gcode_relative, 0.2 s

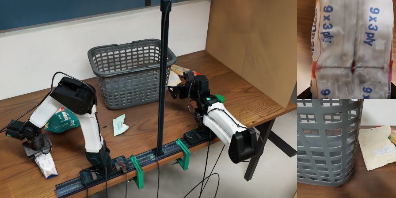R 237 -240 175, 98 5 -19, 5 -100 -3, 110. L 213 478 47, 40 5 -91, 14 -99 1, 58. Camera -694 388 949, 71 -35 -61, -44 -90 0

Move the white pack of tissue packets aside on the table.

T1 G91 G1 X2.3 Y-5.3 Z0.3 A-0.8 B1.5 C0.2 S110.0
T2 G91 G1 X0.6 Y0.2 Z10.8 A0.3 B-0.2 C-0.1 S18.0
